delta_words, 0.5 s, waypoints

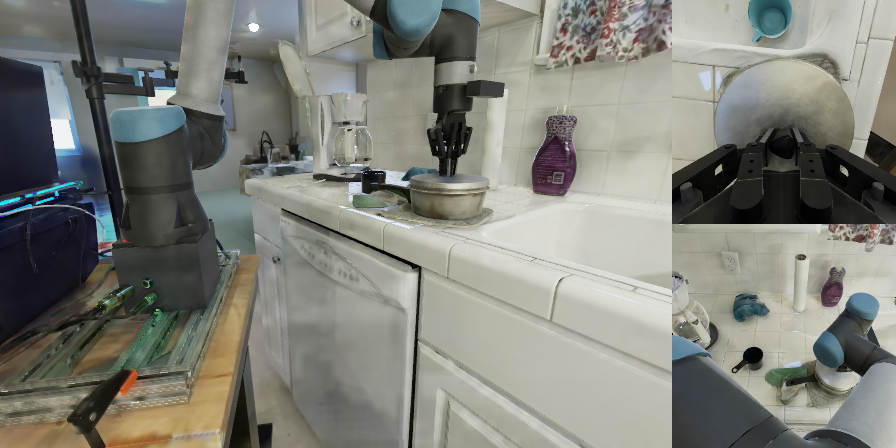R 232 80 686, 1 100 1, -76 1 -65, 18. Camera 184, -1 28 96, 100 2 0

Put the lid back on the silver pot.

R down 7 away 1 tipaway 0 open 22
